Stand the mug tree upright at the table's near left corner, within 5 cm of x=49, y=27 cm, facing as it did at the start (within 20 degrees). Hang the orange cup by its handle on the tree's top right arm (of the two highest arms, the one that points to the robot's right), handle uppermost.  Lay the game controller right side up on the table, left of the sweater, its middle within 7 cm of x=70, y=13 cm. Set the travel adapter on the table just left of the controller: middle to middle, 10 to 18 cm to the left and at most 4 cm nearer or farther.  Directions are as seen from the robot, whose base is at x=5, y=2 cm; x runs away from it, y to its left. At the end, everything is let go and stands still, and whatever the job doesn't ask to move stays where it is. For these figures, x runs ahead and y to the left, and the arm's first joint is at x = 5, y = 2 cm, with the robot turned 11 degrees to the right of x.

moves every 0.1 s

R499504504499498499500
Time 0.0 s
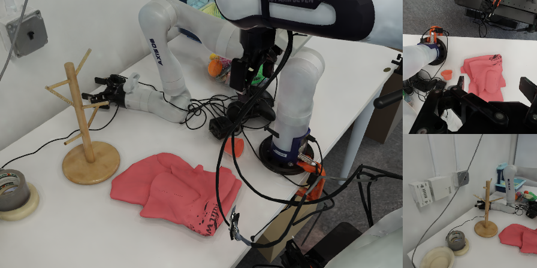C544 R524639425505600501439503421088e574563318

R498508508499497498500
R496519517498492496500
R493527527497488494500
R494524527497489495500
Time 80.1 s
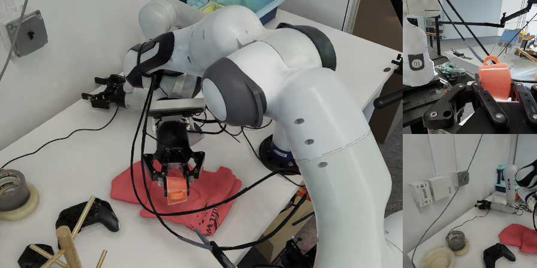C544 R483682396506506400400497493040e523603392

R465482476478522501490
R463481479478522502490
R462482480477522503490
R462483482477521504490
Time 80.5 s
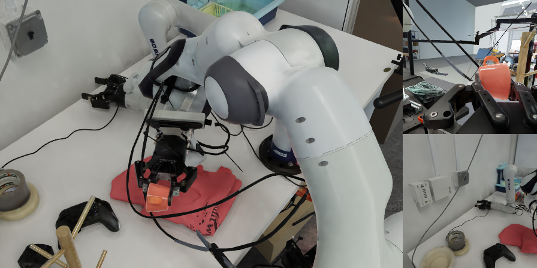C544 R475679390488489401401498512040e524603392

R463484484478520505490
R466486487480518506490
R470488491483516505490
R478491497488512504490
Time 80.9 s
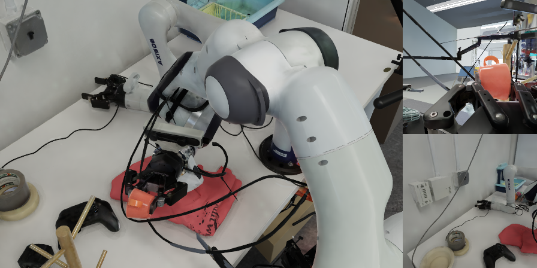C544 R466676384472470409405499530040e524603393

R481492500490511504490
R481493502492510504490
R481493502492510504490
R481494502492510504490
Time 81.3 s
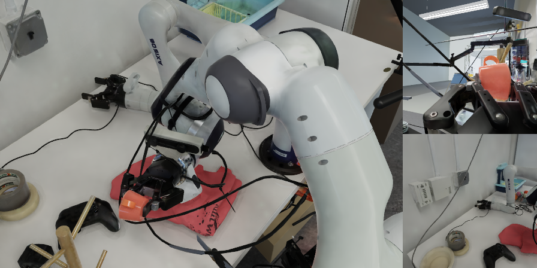C544 R464675382467464413406500535040e524604393

R481495502492509504490
R482495502493509504490
R482496503493509504490
R484496505494508504490
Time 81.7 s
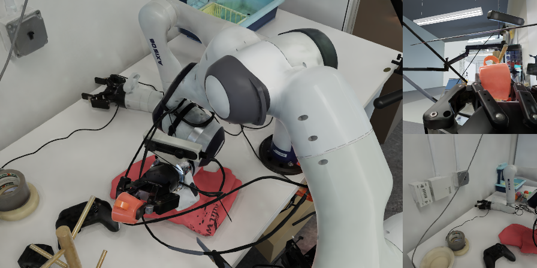C544 R461674380463459416408501540040e524604393

R487497506496507503490
R489497508497506503490
R490497509497505503490
R490497509498505503490
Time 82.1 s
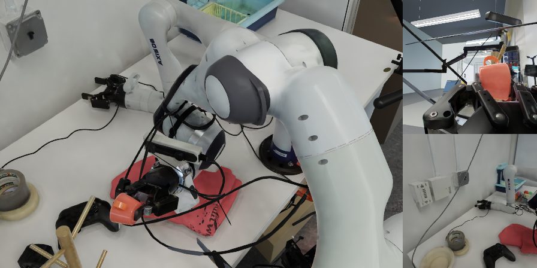C544 R460674380461458418409502542040e524604393

R490497509498505503490
R492498507498504503490
R495500505499502502490
R497501503
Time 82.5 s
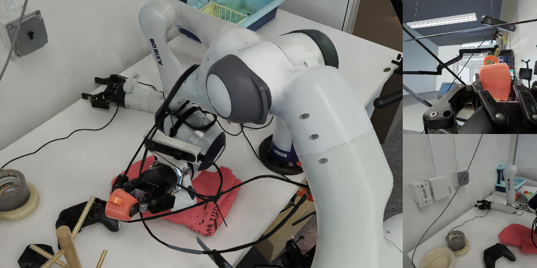C544 R458673382459455420411501545040e524604394

R499502502
hold
hold
hold
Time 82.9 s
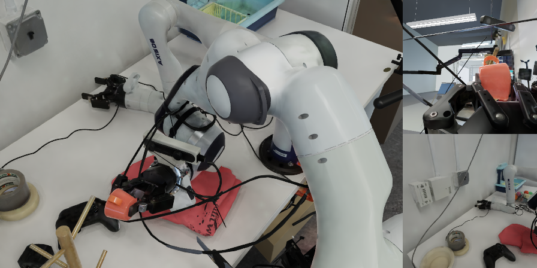C544 R457673382459455420411500546040e524605394

hold
hold
hold
R501499499
R501499499
R501499499
R501499499
R501499499
R501499499
R501499499
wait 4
R500498499
R499496499
R497490500
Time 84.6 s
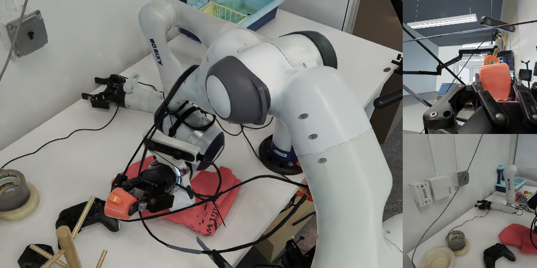C544 R457673382460455420411500545039e524605394

R494483501
R491476501
R488469502502501499490
R486469501501502498490
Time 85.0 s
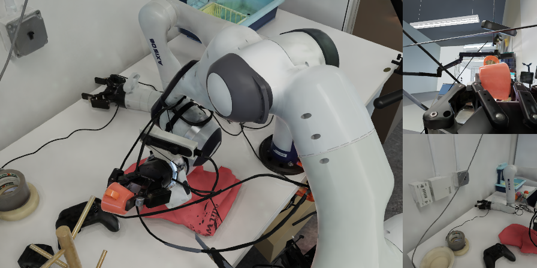C544 R456668383462455419410497544039e524603393

R486471500501502497490
R488480496500502497490
R490487492499502496490
R492493492499503496490
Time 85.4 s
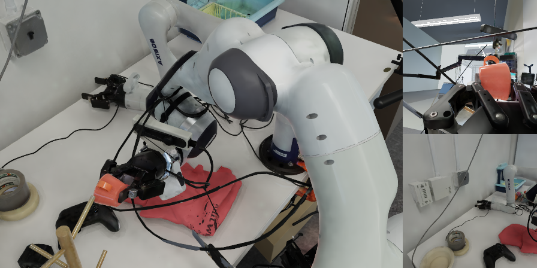C544 R454663382463456418410496543039e525600391

R492497492499503496490
R491499492499504496490
R491499493500504496490
R491500494500504496490
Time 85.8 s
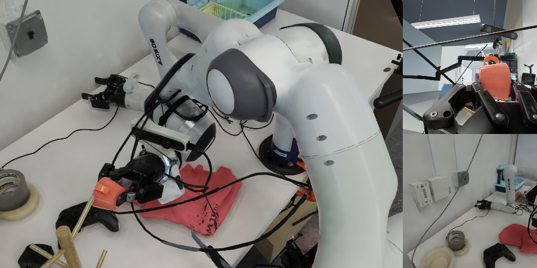C544 R453663380463455419410497543039e524599390

R492499496500504497490
R493498497501504497490
R494498498501504497490
R494498498501504497490
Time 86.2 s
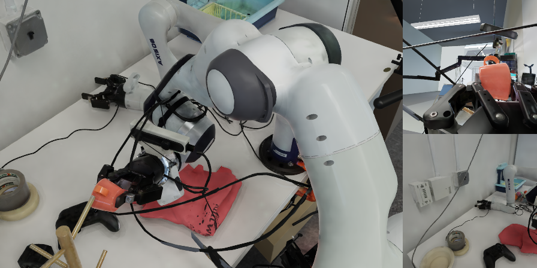C544 R453663380463455419410497543039e524599390

R494498498501503497490
R495497498501503497490
R497497498
R498498499
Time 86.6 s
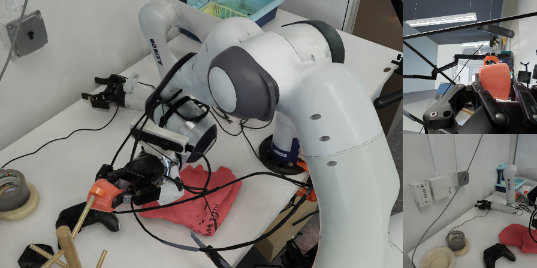C544 R451663379459456420411499546039e525597389

hold
hold
hold
R500502501
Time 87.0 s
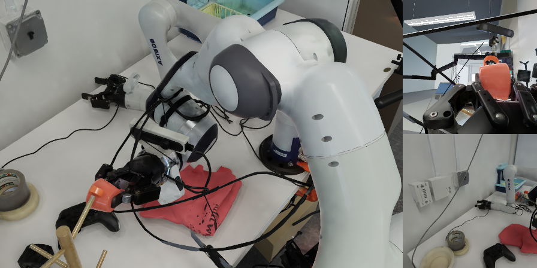C544 R451662379458457420411500546039e525596388

hold
hold
hold
hold
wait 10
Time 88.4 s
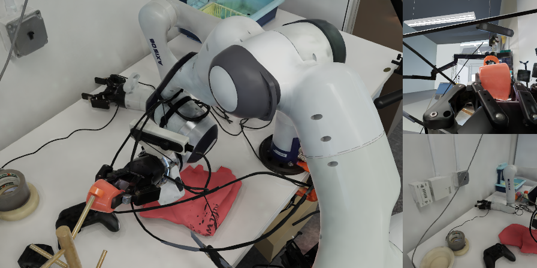C544 R451663379458457420411500546039e525597389

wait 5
R500500498
R499501496
R497502494499499501490
R496503492
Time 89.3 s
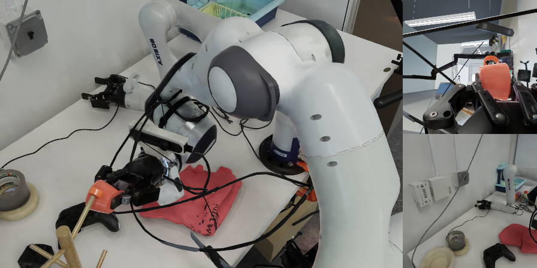C544 R451663379459457420411500546039e524597389

R494503490
R493504488
R493504487
R492505485
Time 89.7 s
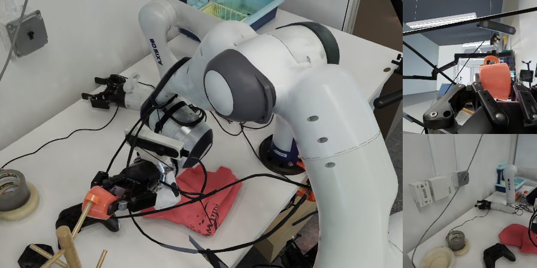C544 R449664376460456420410501544039e523598388

R491506484
R491508483
R492508483
R494506485
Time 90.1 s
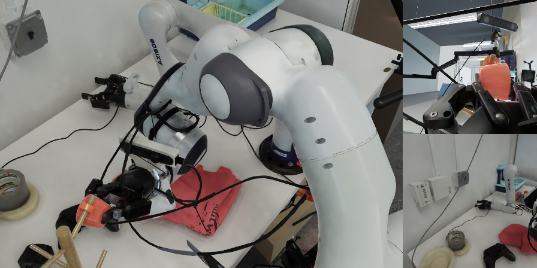C544 R447666373461456419410500544039e521599388

R495506487
R495505488
R495505488
R496504490
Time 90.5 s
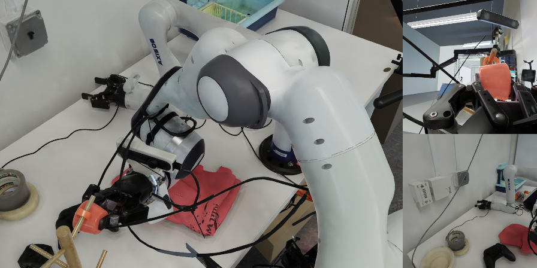C544 R446667370461455420410500544039e520600388

R496504490
R497504490
R497503492
R498503493
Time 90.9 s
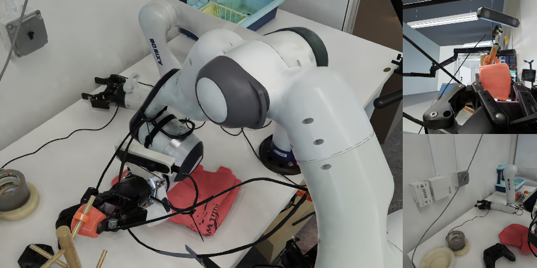C544 R445668369461455420410500544039e519600387

R498502494
R499501494
R499501494
R499501494
R499500495
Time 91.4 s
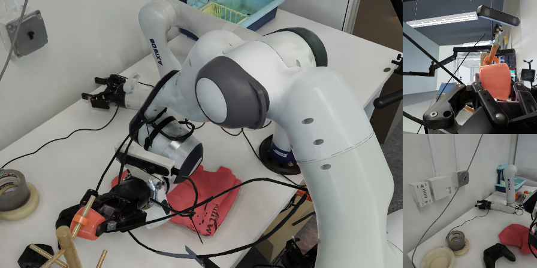C544 R445669368460456420410500545039e519600387

R500499497
R501498499
R501497501
R501497501
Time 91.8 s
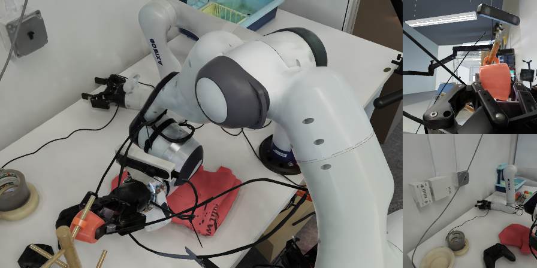C544 R444669367460456420411499545039e519600387

R501497501
R501497501
hold
hold
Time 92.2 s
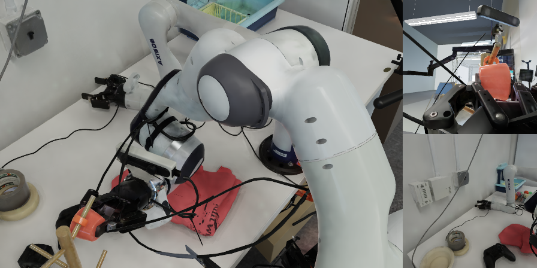C544 R445668368459456420411499546039e520599387

hold
hold
hold
R500501500500499500531
R500501500500499500531
